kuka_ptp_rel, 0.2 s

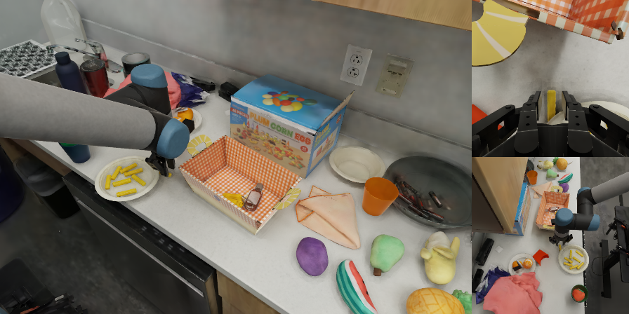R joints -180 -74 114 -130 -90 78, 519 130 39, 0 0 -100, -98 -20 0, 27. Camera 105 -404 672, 60 43 -68, 58 -82 0

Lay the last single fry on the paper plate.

PTP_REL {A1 0.04, A2 0.42, A3 0.25, A4 -0.67, A5 0.00, A6 0.03}
GRIP(27.5)
